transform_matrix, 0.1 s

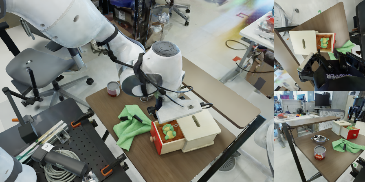R 562 -130 169, 13 -4 -99, -94 32 -14, 59. Camera 224 -409 806, 38 54 -75, 82 -57 0
matrix: -0.327 -0.936 0.129 0.562 -0.945 0.324 -0.042 -0.130 -0.002 -0.136 -0.991 0.169; gripper: 0.059

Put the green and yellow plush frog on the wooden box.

matrix: -0.332 -0.935 0.129 0.568 -0.943 0.329 -0.044 -0.133 -0.001 -0.136 -0.991 0.158; gripper: 0.060
